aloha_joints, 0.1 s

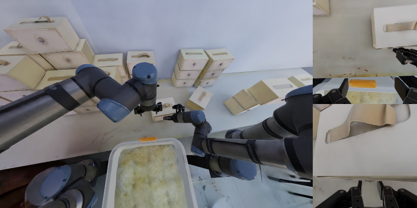R joints -27 -103 -143 10 88 57, 348 -109 68, 28 48 -83, 15 -88 -46, 33. L joints -132 -94 -92 -84 90 -48, 299 32 295, 0 0 -100, 10 -100 0, 87. Camera 89 17 785, 49 -6 -87, -5 -100 4
[-2.298, -1.638, -1.604, -1.475, 1.572, -0.831, 1.00, -0.475, -1.791, -2.502, 0.172, 1.544, 1.000, 0.38]

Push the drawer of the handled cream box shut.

[-2.298, -1.638, -1.604, -1.475, 1.572, -0.831, 1.00, -0.506, -1.804, -2.471, 0.153, 1.560, 0.975, 0.38]
